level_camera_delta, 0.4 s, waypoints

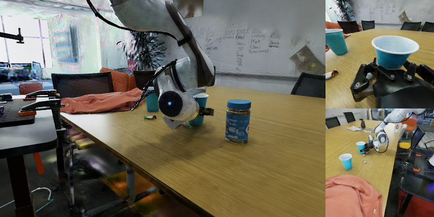R 145 220 873, 36 29 89, 93 0 -38, 87. Camera 267, 0 23 97, 100 0 0

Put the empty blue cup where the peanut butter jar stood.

R499499498499500500499
